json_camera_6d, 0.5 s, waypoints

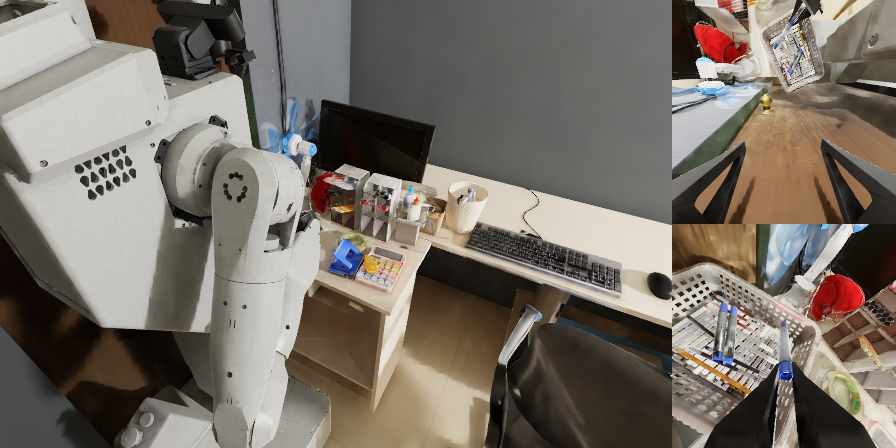R -108 6 1146, -14 -4 99, 89 -44 11, 15. L -305 -382 1038, 2 80 60, -49 53 -69, 89. Camera 832, 0 -78 -62
{"right": {"position": [-0.108, 0.006, 1.146], "rotation": [-0.436, -0.895, -0.092, 0.890, -0.444, 0.107], "gripper": 0.015}, "left": {"position": [-0.305, -0.382, 1.038], "rotation": [0.869, 0.284, -0.404, -0.494, 0.532, -0.688], "gripper": 0.089}}

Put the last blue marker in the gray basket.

{"right": {"position": [-0.109, 0.019, 1.159], "rotation": [-0.438, -0.895, -0.085, 0.888, -0.446, 0.110], "gripper": 0.000}, "left": {"position": [-0.305, -0.382, 1.038], "rotation": [0.869, 0.284, -0.404, -0.494, 0.532, -0.688], "gripper": 0.089}}
